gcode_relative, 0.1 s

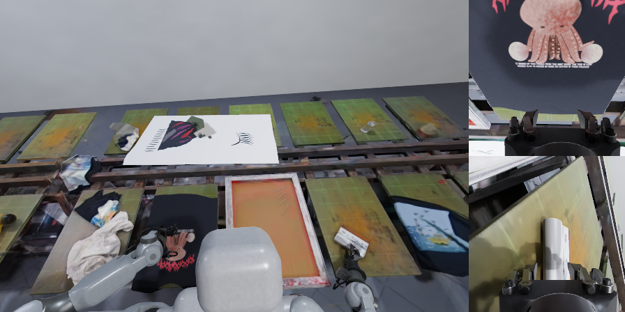R 308 -608 25, 77 -38 -51, 38 -37 85, 49. L 449 283 149, 71 -2 -71, 2 100 0, 63. Camera -114 -34 1176, 70 -3 -71, -7 -100 -3

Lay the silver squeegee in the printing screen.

T1 G91 G1 X5.3 Y-5.1 Z-1.0 A0.0 B0.0 C0.0 S49.6
T2 G91 G1 X0.0 Y0.0 Z0.0 A0.0 B0.0 C0.0 S63.9
